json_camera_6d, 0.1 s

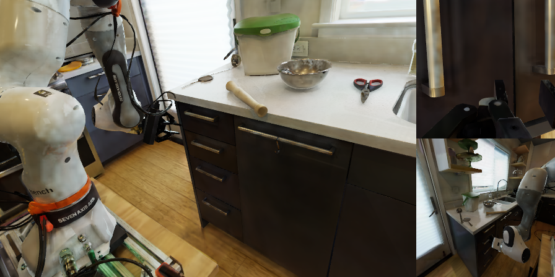R -134 -43 1095, 78 10 62, -24 96 15, 34. Camera 374, -13 -85 -51
{"arm": {"position": [-0.134, -0.043, 1.095], "rotation": [0.583, 0.267, -0.767, -0.243, 0.959, 0.150], "gripper": 0.034}}

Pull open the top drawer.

{"arm": {"position": [-0.115, -0.098, 1.063], "rotation": [0.556, 0.243, -0.795, -0.185, 0.969, 0.167], "gripper": 0.039}}
